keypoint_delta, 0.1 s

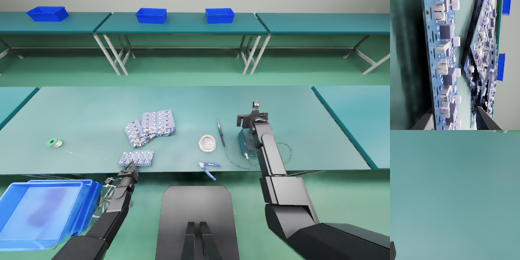R 301 513 389, 10 53 84, 99 -16 -2, 99. L -349 668 157, -11 33 94, 0 -94 33, 31. Base. Camera 702, 1 87 50, 100 -1 0

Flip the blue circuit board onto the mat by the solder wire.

R500500500504499500496501500 L501500503501490504502514494 B500500500
